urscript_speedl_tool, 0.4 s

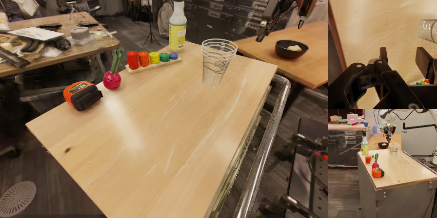R 344 207 597, -50 68 -54, -48 -73 -48, 40. Camera 302, 0 69 72, 100 1 0

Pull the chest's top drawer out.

speedl(in_tool([0.100, -0.182, -0.056, -0.18, 0.02, -0.40]), a=5)
rq_move(136)
